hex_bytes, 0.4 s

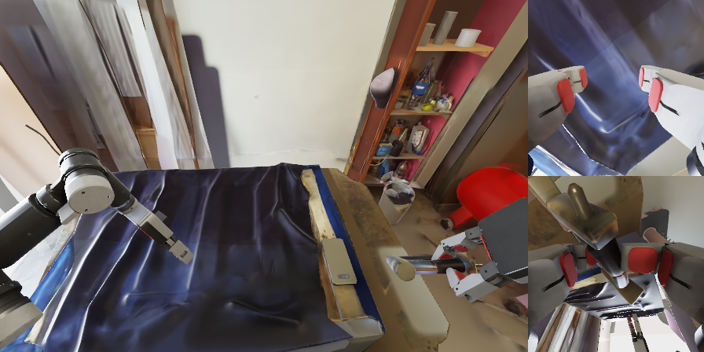R 479 604 289, -28 95 10, -34 -1 -94, 0. L -283 671 404, 14 98 17, 79 -1 -61, 106. Base. Camera 986, 0 66 75, 100 -1 0

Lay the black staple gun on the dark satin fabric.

3B28B39A18197C382AFFF800800800800800800002800800800
